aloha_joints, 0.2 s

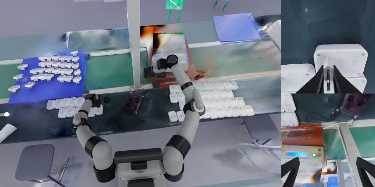R joints -75 32 -40 -68 -34 -68 -78, 560 -132 362, 32 3 -95, 0 100 4, 90. L joints -52 31 -54 -48 -19 4 -65, 543 315 40, 2 0 -100, -100 0 -2, 14. Camera -138 -11 1255, 54 -2 -84, -7 -100 -2
[-0.904, 0.541, -0.940, -0.845, -0.326, 0.072, -1.135, 0.15, -1.308, 0.552, -0.700, -1.179, -0.585, -1.187, -1.359, 1.00]

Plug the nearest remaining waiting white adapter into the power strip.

[-0.904, 0.550, -0.947, -0.852, -0.318, 0.074, -1.136, 0.00, -1.278, 0.531, -0.706, -1.114, -0.479, -1.178, -1.346, 1.00]
